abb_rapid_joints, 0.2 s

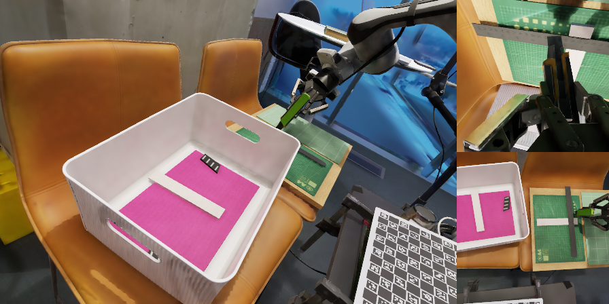R joints -60 63 32 -72 11 113 -140, 623 -306 129, 21 64 -74, -97 3 -25, 32. Camera 455 442 440, 33 -73 -60, -77 -57 27
MoveAbsJ [-60.0,62.6,31.9,-71.5,10.8,112.8,-139.6], vmax, fine, tool0;
g_MoveTo 32.3;

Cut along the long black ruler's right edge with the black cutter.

MoveAbsJ [-60.3,62.1,31.8,-72.8,10.9,113.4,-139.8], vmax, fine, tool0;
g_MoveTo 0.0;
